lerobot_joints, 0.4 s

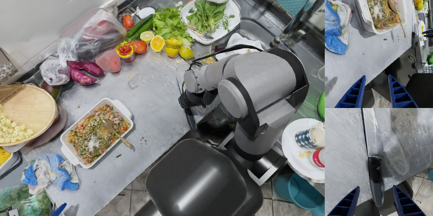R joints 9 -179 12 -141 -11 -23 97, 228 -273 87, 2 -1 -100, -55 -84 -1, 50. L joints 39 97 25 -91 -23 -79 -54, 271 337 134, 14 -82 -55, -21 -57 79, 36. Camera 123 -4 959, 20 -19 -96, -69 -73 0
{"right_j1.pos": 8.8, "right_j2.pos": -179.3, "right_j3.pos": 11.7, "right_j4.pos": -140.6, "right_j5.pos": -11.2, "right_j6.pos": -22.9, "right_j7.pos": 97.3, "right_grip.pos": 49, "left_j1.pos": 38.9, "left_j2.pos": 96.8, "left_j3.pos": 25.3, "left_j4.pos": -91.1, "left_j5.pos": -22.6, "left_j6.pos": -78.9, "left_j7.pos": -54.4, "left_grip.pos": 35}

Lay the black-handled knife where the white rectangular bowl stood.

{"right_j1.pos": 13.0, "right_j2.pos": -177.1, "right_j3.pos": 7.6, "right_j4.pos": -140.7, "right_j5.pos": -5.7, "right_j6.pos": -18.6, "right_j7.pos": 102.8, "right_grip.pos": 49, "left_j1.pos": 38.9, "left_j2.pos": 96.8, "left_j3.pos": 25.3, "left_j4.pos": -91.1, "left_j5.pos": -22.6, "left_j6.pos": -78.9, "left_j7.pos": -54.4, "left_grip.pos": 36}
